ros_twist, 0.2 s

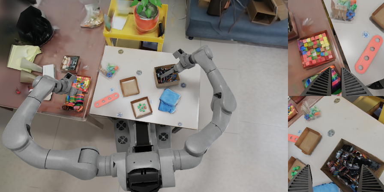R 578 -212 164, 11 51 -85, 64 -69 -33, 119. L 488 416 151, 21 -14 -97, -54 -84 0, 23. Camera 31 -15 1329, 31 -1 -95, -8 -100 -1

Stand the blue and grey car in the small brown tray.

right_twist: {linear: {x: 0.005, y: -0.103, z: 0.058}, angular: {x: -0.15, y: 0.16, z: -0.13}}
right_gripper: {position: 0.120}
left_twist: {linear: {x: 0.000, y: 0.000, z: 0.000}, angular: {x: 0.00, y: 0.00, z: 0.00}}
left_gripper: {position: 0.023}
